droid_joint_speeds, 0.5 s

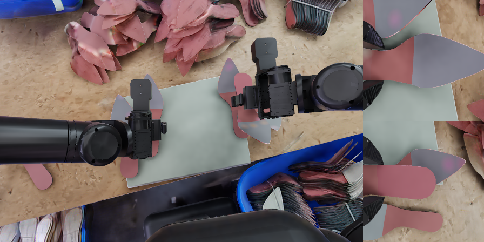R joints 56 -117 -42 -136 -153 6 -61, 372 -223 126, 29 -4 -96, -14 -99 0, 49. L joints 70 148 46 -129 148 -7 55, 377 65 61, 34 -7 -94, -20 -98 0, 48. Camera 165 17 760, 29 -6 -96, -21 -98 0

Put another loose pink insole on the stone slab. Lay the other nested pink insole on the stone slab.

[0.18, -0.26, -0.09, -0.13, 0.02, -0.30, -0.02, 0.71, 0.00, 0.00, 0.00, 0.00, 0.00, 0.00, 0.00, 0.70]
